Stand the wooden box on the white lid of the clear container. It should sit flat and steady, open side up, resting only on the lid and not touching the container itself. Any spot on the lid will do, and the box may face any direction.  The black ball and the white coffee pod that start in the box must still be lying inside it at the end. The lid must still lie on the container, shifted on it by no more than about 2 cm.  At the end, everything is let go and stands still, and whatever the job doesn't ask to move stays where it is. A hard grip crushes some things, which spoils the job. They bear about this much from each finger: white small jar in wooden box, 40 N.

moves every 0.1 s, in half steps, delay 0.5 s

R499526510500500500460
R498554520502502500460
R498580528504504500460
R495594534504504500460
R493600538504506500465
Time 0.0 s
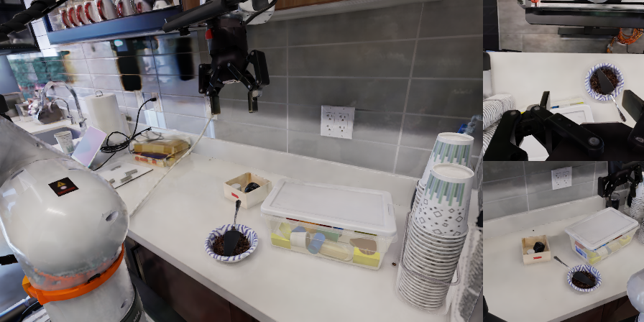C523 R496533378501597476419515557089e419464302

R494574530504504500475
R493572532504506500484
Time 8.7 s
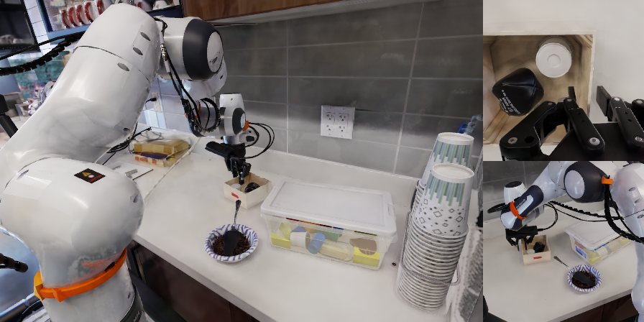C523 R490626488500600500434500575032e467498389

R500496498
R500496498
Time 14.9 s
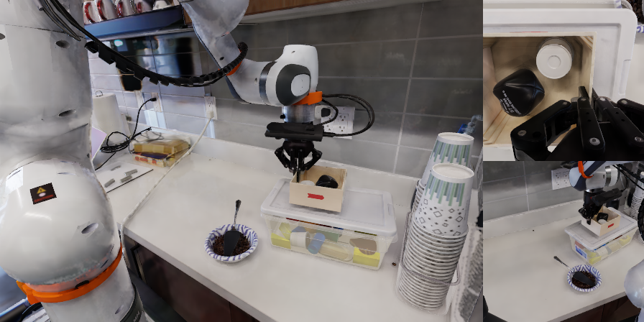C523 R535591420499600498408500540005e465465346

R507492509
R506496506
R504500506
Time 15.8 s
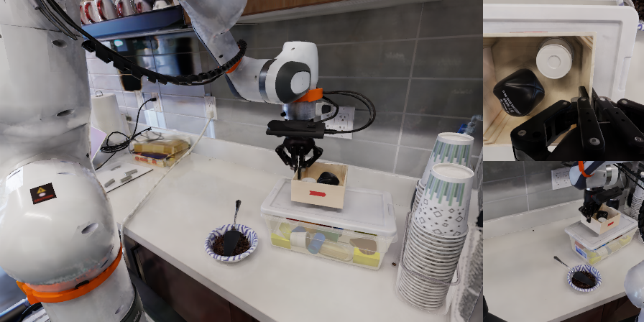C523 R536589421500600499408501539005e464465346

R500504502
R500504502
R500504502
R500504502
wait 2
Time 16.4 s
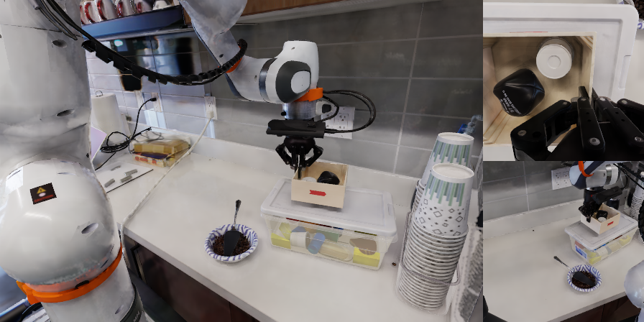C523 R536589421500600500408500539005e464465346

hold
hold
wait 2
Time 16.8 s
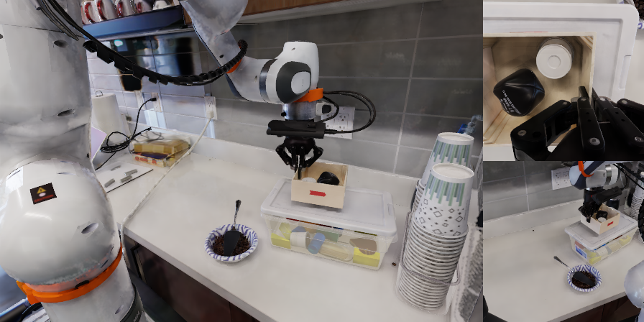C523 R536590421500600500408500539005e464465346

R500508498500502500495
R500514498500504500495
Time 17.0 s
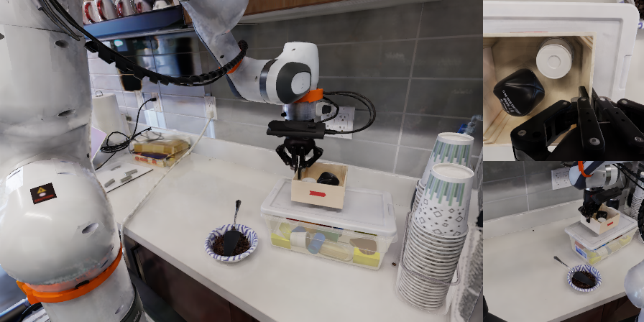C523 R536590422500600500408500539005e465465346

R500520500
R500522500
R500524502
R500524502
R500520502
R500514502
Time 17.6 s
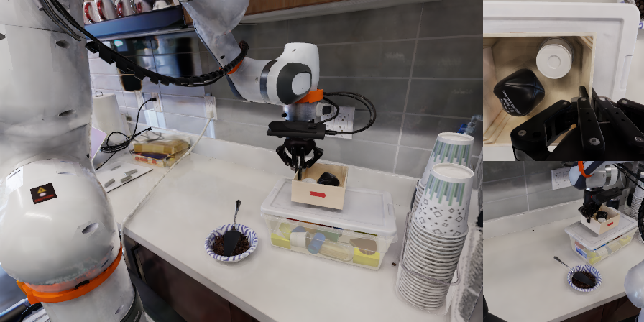C523 R536590421500600499408500539005e465466347

R500508502
R500504500
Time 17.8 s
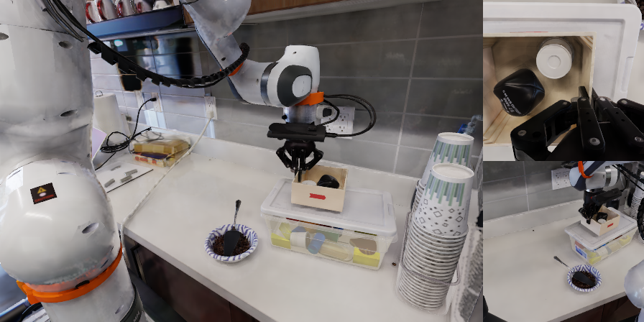C523 R536592421499600499408500539004e466466347

R500504500
R498506500
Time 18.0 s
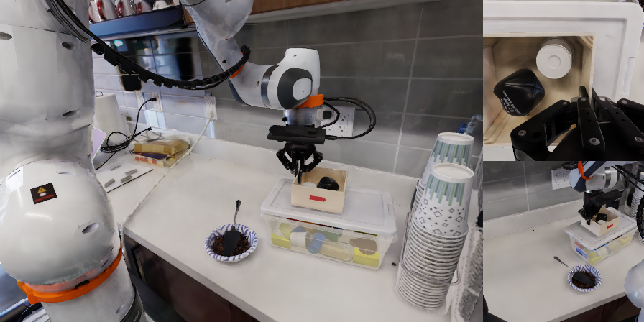C523 R536594421499600499408500539005e466466348

R498506498
R496506496
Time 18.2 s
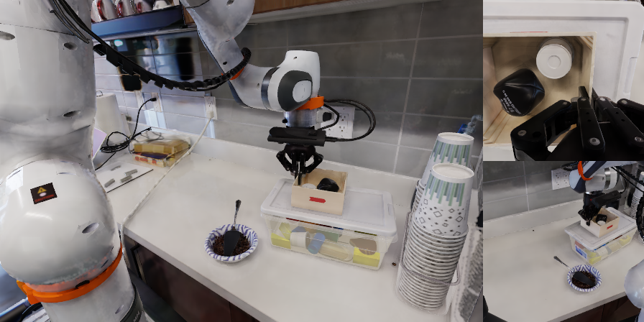C523 R536594421499600499408499539005e467467348

R496504496
R496504496
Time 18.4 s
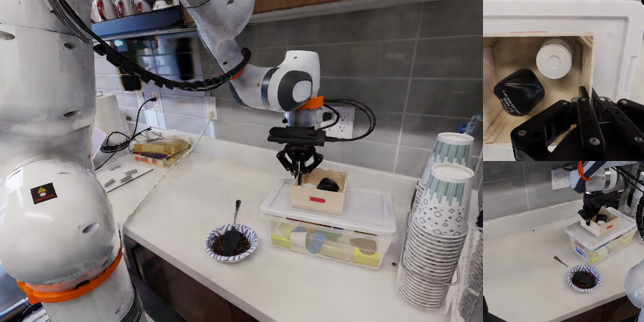C523 R537594422499600499408500540004e467467348

R496502496
R498502496
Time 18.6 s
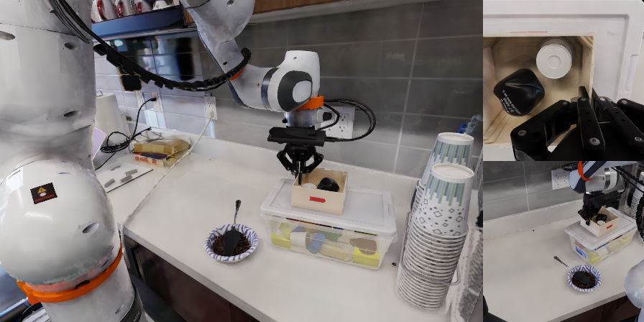C523 R537594422500600500408500540004e467467348

R500500496
R500498496
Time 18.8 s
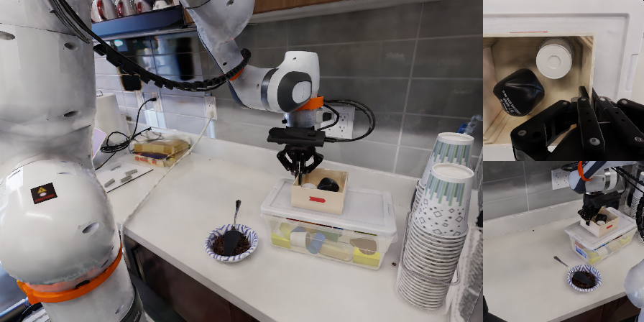C523 R537595422500600500409500540004e467467348

hold
hold
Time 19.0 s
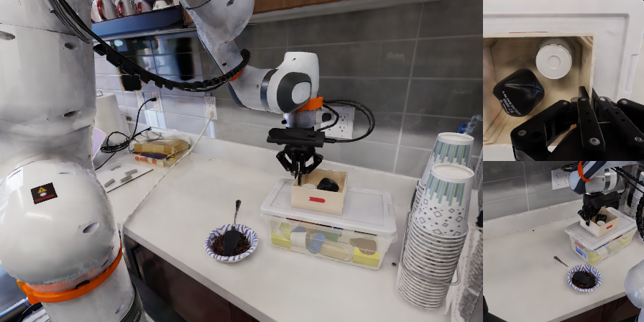C523 R537595422500600500409500540004e467467348

R502498498500502500527
R502498498500502500527
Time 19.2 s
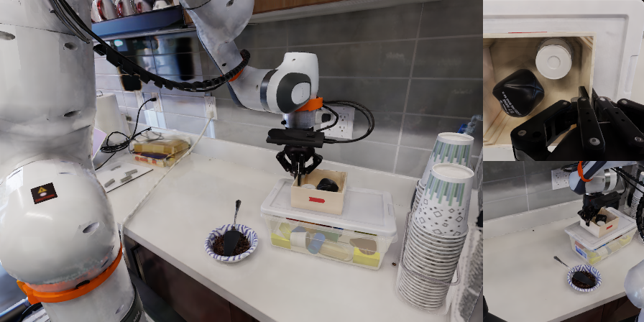C523 R536595422500600500409500540004e467467348

R502498498500500500525
R502498500500500500516
R500498500500500500507
hold
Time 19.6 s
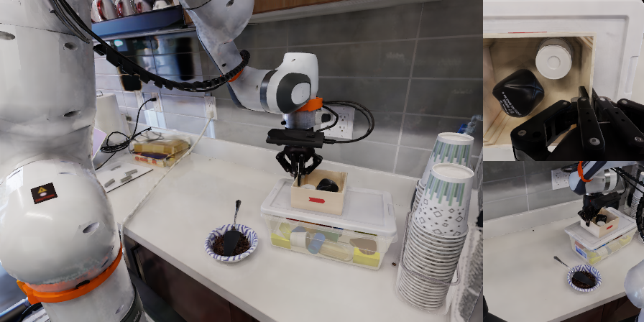C523 R536595422500600500409500541005e467467348

hold
hold
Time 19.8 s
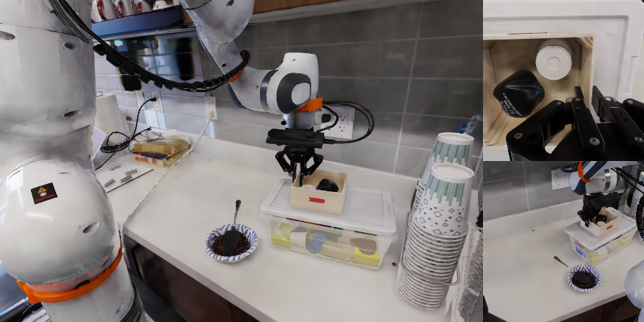C523 R536595421500600500409500541024e467467348

hold
hold
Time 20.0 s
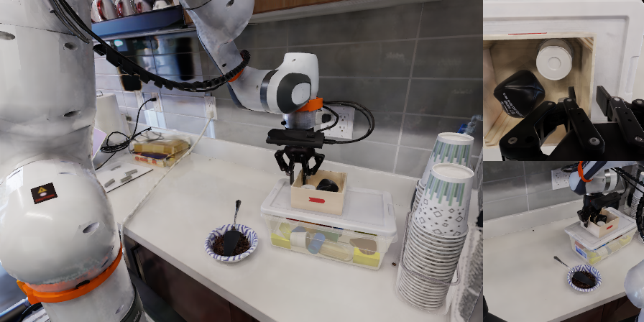C523 R536595421500600500409500541032e467467348

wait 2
R500472500
R500446500
R498426498
R494414496
R470416472
R446422450
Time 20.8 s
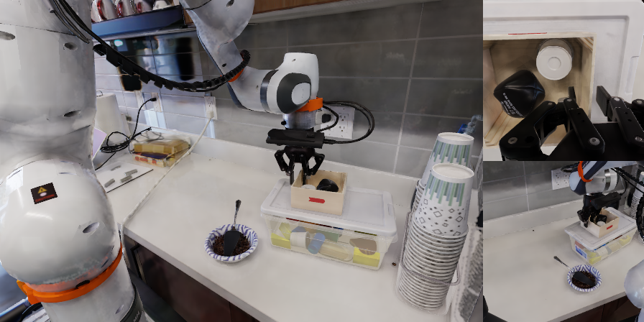C523 R536595421500600500409500541032e466466348

R448448454
R455470464
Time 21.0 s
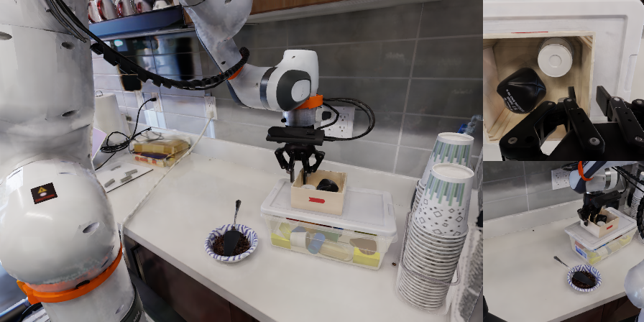C523 R537592422501600500409501541032e465466347

R470490480
R479500490502500506500
